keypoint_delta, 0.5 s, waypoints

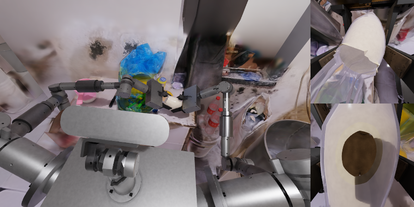R 119 626 583, -71 67 22, 18 -12 98, 76. L 82 598 584, 72 68 16, -2 25 -97, 75. Camera 982, 0 72 69, 100 0 0

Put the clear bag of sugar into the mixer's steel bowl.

R500500500504498520496503480 L500499500500502496501500504
